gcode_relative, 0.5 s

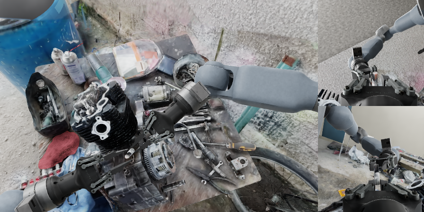R 327 105 318, -46 86 -24, 79 51 33, 12. L 307 124 339, 24 -97 8, -83 -24 -51, 28. Camera 124 76 901, 48 -10 -87, -20 -98 0

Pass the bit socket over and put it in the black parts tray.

T1 G91 G1 X0.5 Y-0.1 Z-0.1 A0.0 B0.0 C0.0 S0.0
T2 G91 G1 X0.6 Y-1.0 Z0.3 A-0.3 B0.0 C0.0 S0.0
